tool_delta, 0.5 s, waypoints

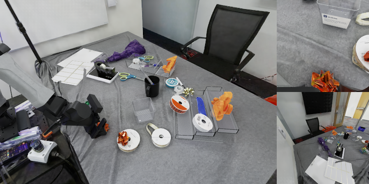R -214 608 427, 59 69 41, 54 3 -84, 73. Camera 623, -4 67 74, 100 6 0

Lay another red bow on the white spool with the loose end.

R505504502498502499501
